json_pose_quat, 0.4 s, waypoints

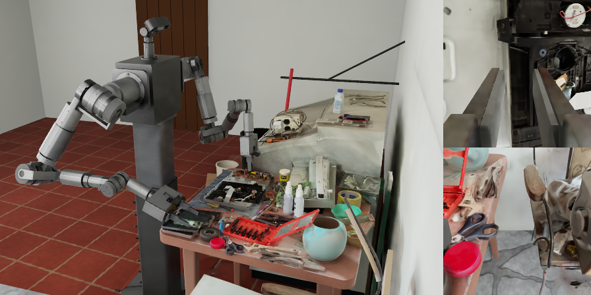R 370 -429 149, 93 -1 -37, -1 -100 1, 80. L 420 164 117, 12 -18 -98, -1 -98 18, 16. Camera 938 -1680 917, -32 88 -34, 94 34 0
{"right": {"position": [0.370, -0.429, 0.149], "rotation": [0.008, 0.827, 0.001, 0.562], "gripper": 0.080}, "left": {"position": [0.420, 0.164, 0.117], "rotation": [0.090, 0.994, -0.001, 0.058], "gripper": 0.016}}

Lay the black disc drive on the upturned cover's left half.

{"left": {"position": [0.398, 0.159, 0.027], "rotation": [-0.001, 1.000, -0.004, -0.003], "gripper": 0.015}}
